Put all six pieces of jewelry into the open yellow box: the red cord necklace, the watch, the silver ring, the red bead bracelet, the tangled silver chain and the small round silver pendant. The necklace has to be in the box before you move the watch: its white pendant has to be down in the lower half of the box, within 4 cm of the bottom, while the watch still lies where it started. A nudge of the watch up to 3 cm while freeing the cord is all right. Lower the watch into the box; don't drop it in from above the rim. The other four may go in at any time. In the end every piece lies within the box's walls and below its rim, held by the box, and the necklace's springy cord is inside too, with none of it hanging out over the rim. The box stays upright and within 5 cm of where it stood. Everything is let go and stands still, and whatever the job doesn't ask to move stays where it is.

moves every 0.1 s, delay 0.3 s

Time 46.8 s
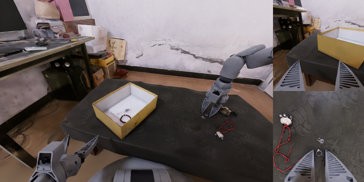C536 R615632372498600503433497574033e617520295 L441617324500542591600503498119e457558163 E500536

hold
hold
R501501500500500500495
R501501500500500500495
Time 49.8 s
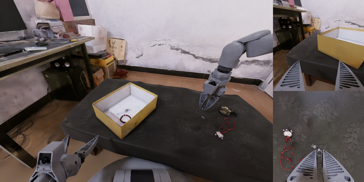C536 R600616370498600506437494578017e619507289 L441617324500542591600503498119e457558163 E500536

R468488500503504501500
R466487500503504501500
R467487501503504500500
R467487501503504500500
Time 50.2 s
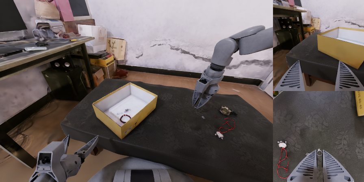C536 R588612369496600509443491582017e619502288 L441617324500542591600503498119e457558163 E500536

R465487500503504501500
R467487500503504501500
R468488500503504500500
R466487500504504500500
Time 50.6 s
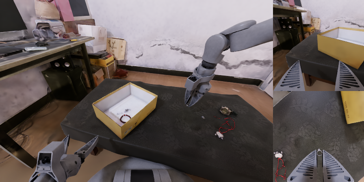C536 R574607368496599513448487585017e616497289 L441617324500542591600503498119e457558163 E500536

R467488500503504500500
R468489499503504501500e491496508
R466490499503504501500e490498509
R468494497502504501500
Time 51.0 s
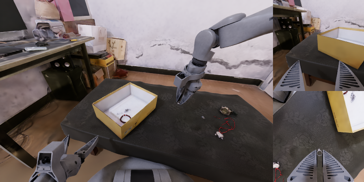C536 R560603368495599516454483587017e612493291 L441617324500542591600503498119e457558163 E500536

R469495497501504500500
R466494497501504500500
R468495498501504501500
R468497497501504501500e483502514
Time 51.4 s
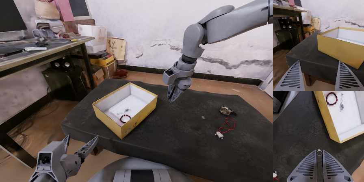C536 R547598368495598520459479589017e607491294 L441617324500542591600503498119e457558163 E500536

R466497497501504501500
R468499496500504501500
R468500497500504501500
R466499498500504501500
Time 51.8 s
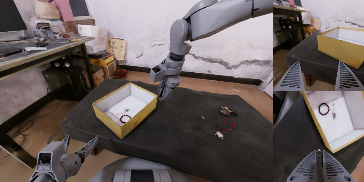C536 R532595367494597522465477591017e600490299 L441617324500542591600503498119e457558163 E500536

R467500498500504501500
R467501498499504501500e476511516
R466501498499505501500e474513517
R469504496499505501500
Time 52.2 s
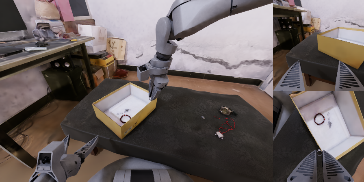C536 R519594366493597523470476593017e591490305 L441617324500542591600503498119e457558163 E500536

R467503497499504501500
R465502497499504502500
R466502497499504502500
R467502497499504501500
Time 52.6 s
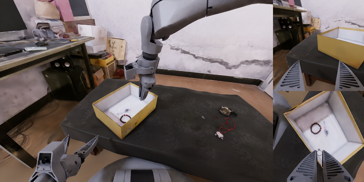C536 R505594365492597522477477594017e580493310 L441617324500542591600503498119e457558163 E500536

R464502497499504501500
R465502497499504502500e470515508
R466508497498504502500e470519507
R467514498498504501500
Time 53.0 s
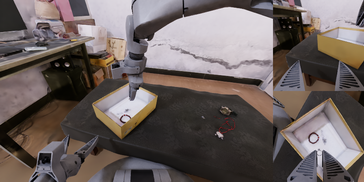C536 R491593365490597521483477596017e569497313 L441617324500542591600503498119e457558163 E500536

R469514497498504500500
R475522495498503500500
R480531496497502500500
R484533495497502499500
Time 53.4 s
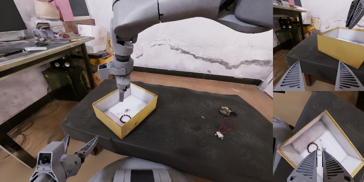C536 R478596364489597520489479597017e557503315 L441617324500542591600503498119e457558163 E500536

R491535497497501498500
R497536498
R499534499498499499500
R499522500
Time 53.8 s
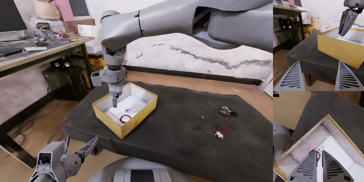C536 R472608363491598516492483598017e549511316 L441617324500542591600503498119e457558163 E500536

R499518500499500499500
R500518500
R500518500499500499500
R500515501
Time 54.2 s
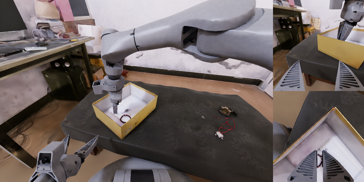C536 R472618363492599514491485598017e546518316 L441617324500542591600503498119e457558163 E500536

R499512500
R500510501500499499500
R500508502
R499507501
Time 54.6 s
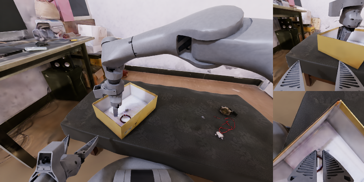C536 R471624362492599513492486599017e545521316 L441617324500542591600503498119e457558163 E500536

R500507500
R501507501500500499500
R501507501
R500505501
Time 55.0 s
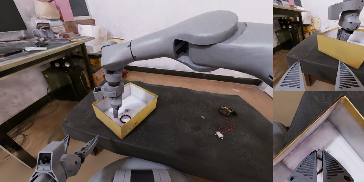C536 R471626363493599513491487599017e544523316 L441617324500542591600503498119e457558163 E500536

R500502501500500500518
R500501502500500500518
R500501501500499500512
hold
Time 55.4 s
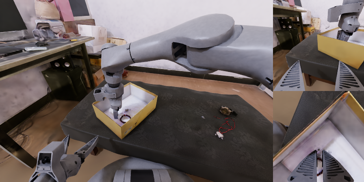C536 R471627363494599512491487599022e543524316 L441617324500542591600503498119e457558163 E500536

hold
hold
hold
hold
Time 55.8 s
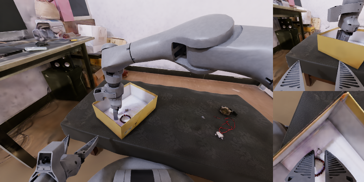C536 R471627363493599512491487599033e543523316 L441617324500542591600503498119e457558163 E500536

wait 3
R500488500501500500500
R500475500502500501500
R499457502503501502500
R501448502503501503500
R505444503504502503500
R510444503504504503500
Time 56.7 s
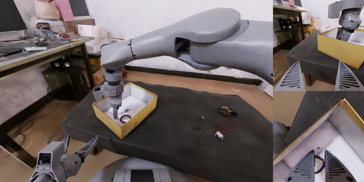C536 R471620362492599514490486598033e546518316 L441617324500542591600503498119e457558163 E500536

R525453503503509502495
R538463504503512502495
R543478504502513502494
R541490502500513501500
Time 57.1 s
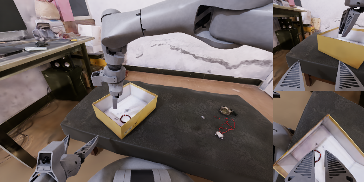C536 R475600362489598519496481598032e554508316 L441617324500542591600503498119e457558163 E500536

R538497500499512501500e527494498
R536499499499511501500e528492497
R536496504500511501500
R536497502500511501500
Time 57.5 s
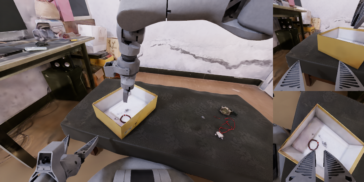C536 R491596363491597521514481597026e566505316 L441617324500542591600503498119e457558163 E500536

R536499500499512501500
R538501499498512501500e528490491
R536501500499511501500e526484489
R532496505501511501500
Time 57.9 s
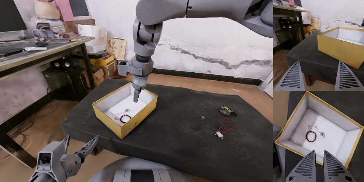C536 R505595364493597522529480594026e577504315 L441617324500542591600503498119e457558163 E500536

R533497504500511501500
R533500502499511501500
R533501501499511502500e523487486
R534502502499511502500e522484484
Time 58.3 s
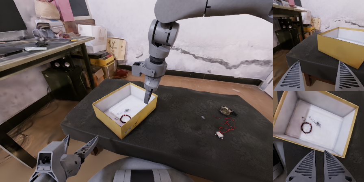C536 R520597364496598521543483588026e587501311 L441617324500542591600503498119e457558163 E500536

R530497504500510502500
R530499503499511501500
R533503501498511501500
R532503502499511501500e515492487
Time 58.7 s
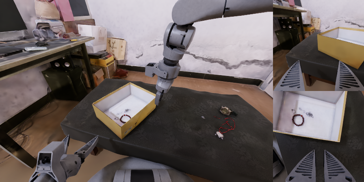C536 R534599364498598520556485581026e596499306 L441617324500542591600503498119e457558163 E500536

R533505501498511501500e514490486
R530502504499511501500
R530503503499511501500
R531505502498511501500
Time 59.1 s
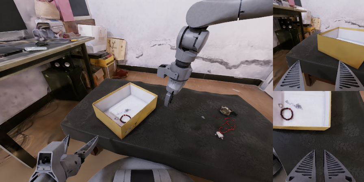C536 R549603363500599516568488572026e602498302 L441617324500542591600503498119e457558163 E500536

R532506502498511502500
R532507501498511501500e509497491
R533509499497511501500e506496492
R530504505498511501500
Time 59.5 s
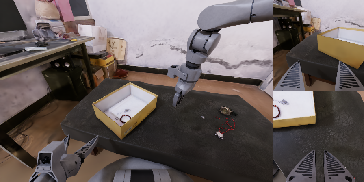C536 R561605365502599514578490561026e607498299 L441617324500542591600503498119e457558163 E500536

R530505504498511501500
R532507501498511501500
R533510498497511501500
R531510498497511501500e503501498
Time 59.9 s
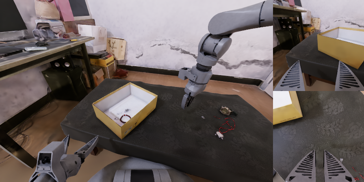C536 R575609365503599510587492549026e610499296 L441617324500542591600503498119e457558163 E500536

R533510499497511501500e501500499
R530505505498510501500
R529505505498509500500
R520506499498506500500
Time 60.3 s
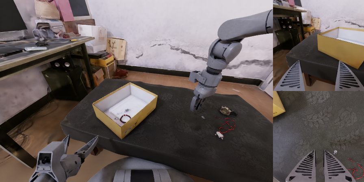C536 R589615363503600504593496535026e613502295 L441617324500542591600503498119e457558163 E500536

R516505498498505500500
R517504499498506500500e497496502
R517504499499505500500e496494502
R509500505501504500500
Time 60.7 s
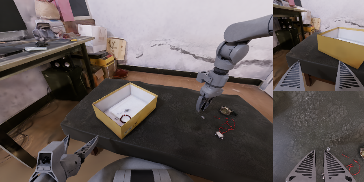C536 R597616365502600503596497526026e613503295 L441617324500542591600503498119e457558163 E500536

R506499505500503500500
R506500503500503500500
R506501500
R505501499499502500500
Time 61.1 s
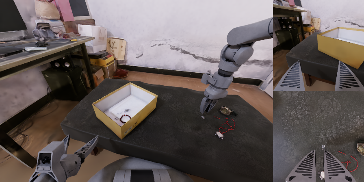C536 R603618365503600501598497520026e612503295 L441617324500542591600503498119e457558163 E500536

R505501499
R507501499499502500500
R506501499
R505501499e497496501
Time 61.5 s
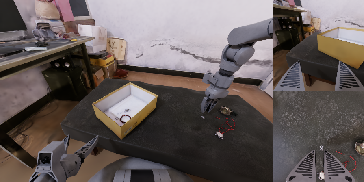C536 R605619365503600500598497518026e612504296 L441617324500542591600503498119e457558163 E500536

R502500498e497495501
R497496504
R496496503
R497497503
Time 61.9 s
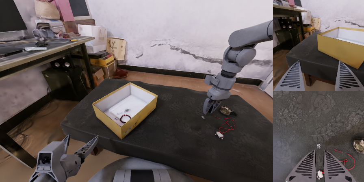C536 R608620364503600499599497517026e612504296 L441617324500542591600503498119e457558163 E500536

R497497502
R497498502
R499499501
R499499501
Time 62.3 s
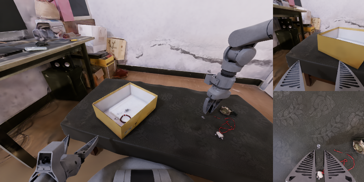C536 R607620364503600499599497517026e612503296 L441617324500542591600503498119e457558163 E500536

hold
R499508502500502500500
R498517502500504500500
R499522500500504500500
R500520499
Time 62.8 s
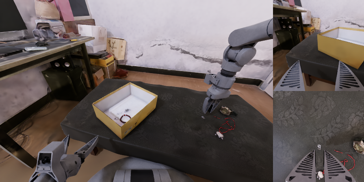C536 R607620365503600500599497516026e611504297 L441617324500542591600503498119e457558163 E500536

R501517498
R501514498
R501512498499501500500
R501510498
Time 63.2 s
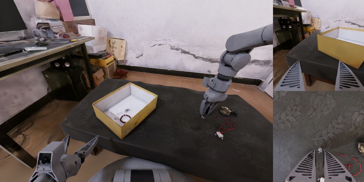C536 R606626366502600500599497512026e611506298 L441617324500542591600503498119e457558163 E500536

R501508499
R501506499
R500505499
R500504499
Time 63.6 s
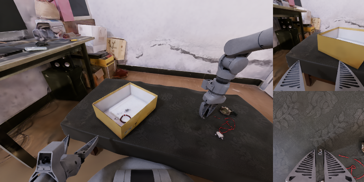C536 R606630366503600500599498512026e611508299 L441617324500542591600503498119e457558163 E500536

R500504499
R500504499
R500503499
R500503499
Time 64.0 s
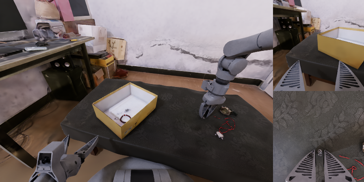C536 R606631366503600500599498511026e611509299 L441617324500542591600503498119e457558163 E500536

R500503499
R500503499
R500503499
R500503500
